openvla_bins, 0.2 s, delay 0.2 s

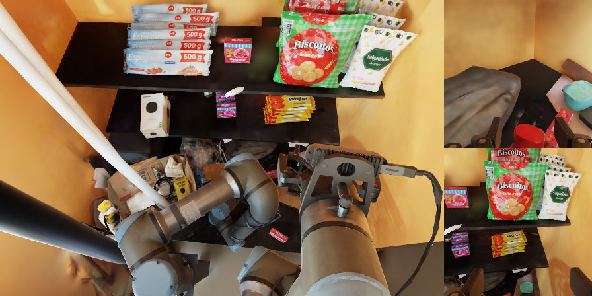R 184 8 464, 27 -49 83, 96 14 -23, 88. L 170 126 1326, 60 -52 61, 77 57 -28, 57. Camera 1462, -5 -40 -92

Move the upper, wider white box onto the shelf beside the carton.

128 128 128 128 128 128 255 122 107 92 129 139 106 162
